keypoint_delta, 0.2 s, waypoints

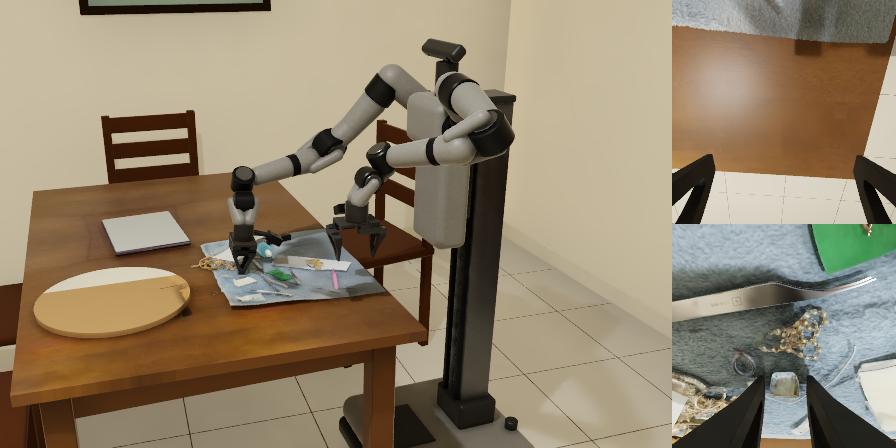R -266 806 1844, -10 100 -2, 27 1 -96, 26. L 48 675 1631, -2 100 -1, 94 2 35, 89. Camera 819, 0 34 94, 100 0 0

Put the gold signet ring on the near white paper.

R500501499503500484495500515
